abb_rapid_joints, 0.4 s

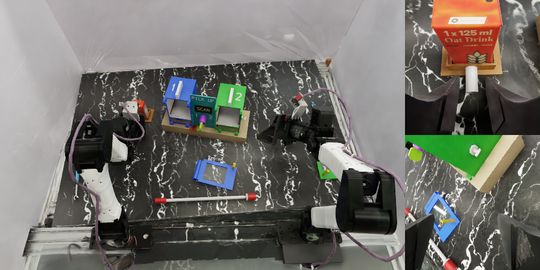R joints -5 76 35 3 -47 10, 312 -199 131, 59 69 -42, 41 -70 -58, 89. L joints 0 117 36 61 8 3, 453 288 18, 93 -13 -33, -14 -99 0, 33. Camera -184 18 967, 51 1 -86, -2 -100 -3
T_ROB_R: MoveAbsJ [-4.7,75.6,34.7,3.0,-47.4,10.4], vmax, fine, tool0;
T_ROB_R: g_MoveTo 89.2;
T_ROB_L: MoveAbsJ [0.5,117.1,35.9,61.1,8.3,3.2], vmax, fine, tool0;
T_ROB_L: g_MoveTo 33.3;

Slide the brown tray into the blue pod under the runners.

T_ROB_R: g_MoveTo 89.4;
T_ROB_L: MoveAbsJ [0.3,117.4,36.9,60.3,7.8,3.1], vmax, fine, tool0;
T_ROB_L: g_MoveTo 0.8;
